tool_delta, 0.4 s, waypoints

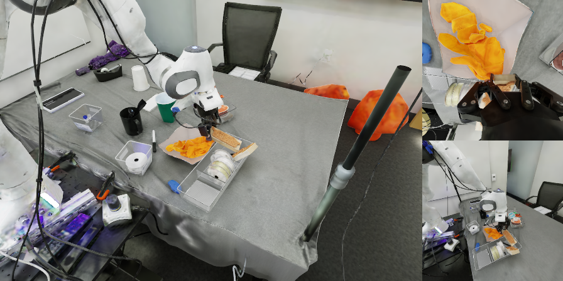R 1 640 725, 14 99 -1, 38 -4 93, 53. Camera 717, 0 68 73, 100 0 0

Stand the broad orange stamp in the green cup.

R506495436500505501460
